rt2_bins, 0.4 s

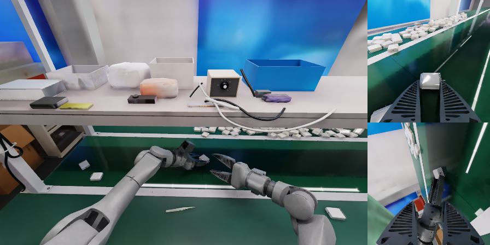R 539 -116 112, 72 63 -29, -45 10 -89, 70. L 652 -69 16, 51 -64 -58, -78 -62 0, 47. Base. Camera 50 24 658, 84 1 -54, 0 -100 -1

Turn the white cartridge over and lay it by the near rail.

0 131 133 132 137 133 127 105 128 127 128 128 128 128 131 128 128 128
